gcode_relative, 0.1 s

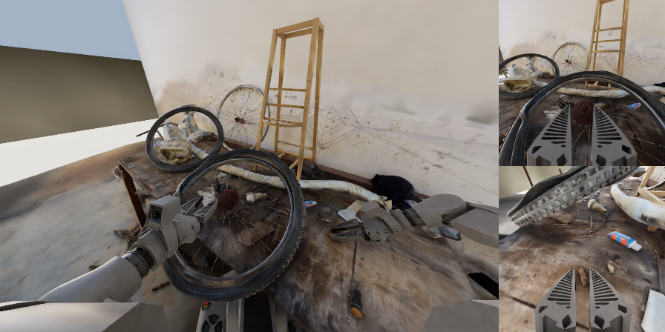R 259 -347 20, 25 67 -70, 92 -38 -4, 32. L 251 175 222, 93 -26 -26, -27 -96 1, 50. Base. Camera -117 26 578, 86 0 -50, 0 -100 0

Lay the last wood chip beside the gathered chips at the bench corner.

T1 G91 G1 X0.7 Y-0.3 Z-0.2 A0.1 B0.1 C-0.1 S27.1
T2 G91 G1 X0.0 Y0.0 Z0.0 A0.0 B0.0 C0.0 S50.6
